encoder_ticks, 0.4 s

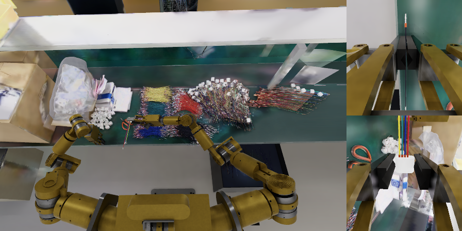R joints -49 101 74 -58 54 54 -150, 486 237 190, 20 91 -37, 2 38 93, 28. L joints 43 53 -56 -100 -57 118 -142, 406 468 15, 0 0 -100, 100 -1 0, 2. Camera -14 -48 1226, 46 2 -89, -1 -100 -2
1490,3194,2887,1382,2658,2659,345,28,2539,2652,1415,911,1404,3395,428,2

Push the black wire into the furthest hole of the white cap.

1490,3196,2885,1378,2655,2662,353,0,2512,2655,1409,905,1383,3428,415,0
